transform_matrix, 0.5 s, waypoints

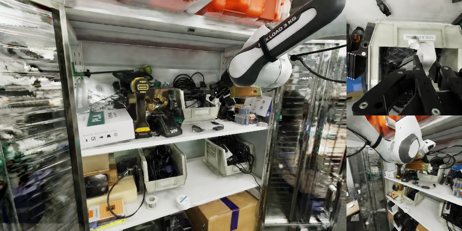R 742 -59 459, 76 -3 -65, 4 100 0, 17. Camera 158 451 541, 86 -46 -21, -47 -88 1
matrix: -0.649 0.043 0.760 0.742 0.030 0.999 -0.030 -0.059 -0.761 0.003 -0.649 0.459; gripper: 0.017

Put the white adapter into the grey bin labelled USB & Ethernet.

matrix: -0.563 0.118 0.818 0.824 0.064 0.993 -0.099 -0.046 -0.824 -0.003 -0.566 0.467; gripper: 0.000
